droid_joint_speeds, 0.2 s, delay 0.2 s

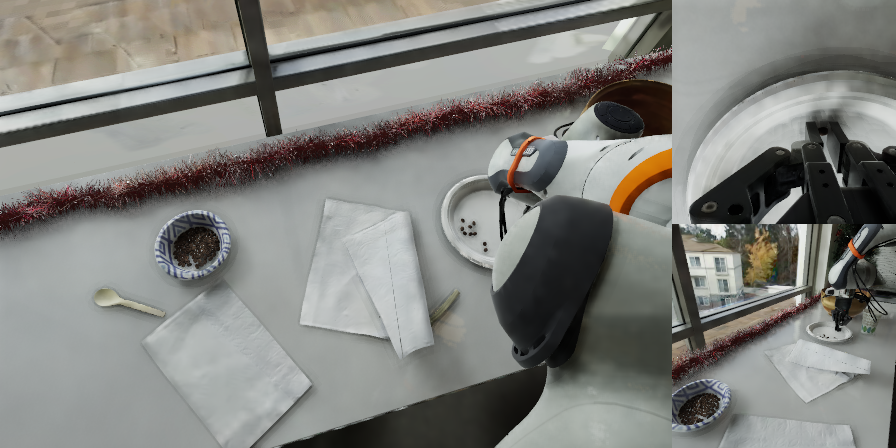R joints -32 32 0 -110 -1 144 -97, 532 -326 14, 0 0 -100, -92 39 0, 13. Camera 144 92 826, 45 -2 -89, -5 -100 1

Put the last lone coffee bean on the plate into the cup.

[-0.03, -0.38, -0.01, -0.06, 0.02, -0.31, -0.04, 1.00]
